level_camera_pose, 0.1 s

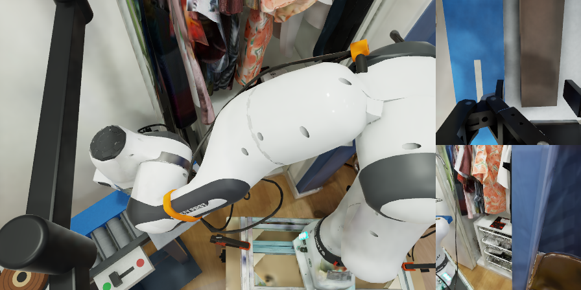R -178 788 237, 3 100 1, 58 -1 -82, 68. Camera 968, 0 89 45, 100 0 0
R455697309503600501558499418068

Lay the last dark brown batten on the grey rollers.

R462696313500600500559500419068
